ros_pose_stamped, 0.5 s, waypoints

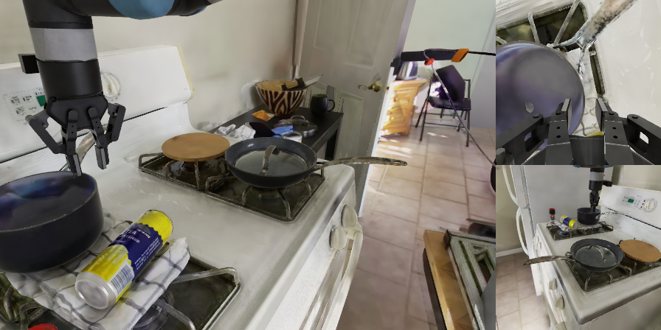R 693 297 162, 1 5 -100, -26 -96 -5, 30. Camera 247 543 379, 46 -76 -45, -86 -52 0
pose: {position: {x: 0.6933, y: 0.2973, z: 0.1622}, orientation: {x: -0.991, y: 0.134, z: -0.002, w: 0.026}}
gripper: {position: 0.0299}

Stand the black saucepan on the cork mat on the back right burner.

pose: {position: {x: 0.6931, y: 0.2981, z: 0.1171}, orientation: {x: -0.991, y: 0.130, z: -0.002, w: 0.026}}
gripper: {position: 0.0269}
